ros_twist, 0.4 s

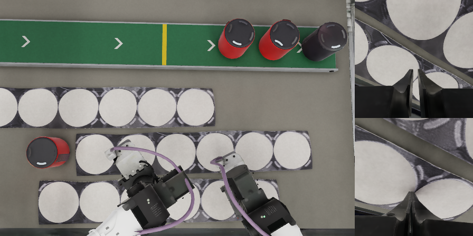R 166 -215 16, 14 5 -99, 45 -89 2, 0. L 212 37 66, 27 20 -94, 57 -82 -1, 9. Camera 303 -12 878, 10 -3 -99, 1 -100 3

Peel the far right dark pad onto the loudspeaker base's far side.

right_twist: {linear: {x: 0.000, y: 0.000, z: 0.000}, angular: {x: 0.00, y: 0.00, z: 0.00}}
right_gripper: {position: 0.000}
left_twist: {linear: {x: -0.010, y: -0.038, z: -0.044}, angular: {x: -0.02, y: 0.02, z: 0.16}}
left_gripper: {position: 0.008}
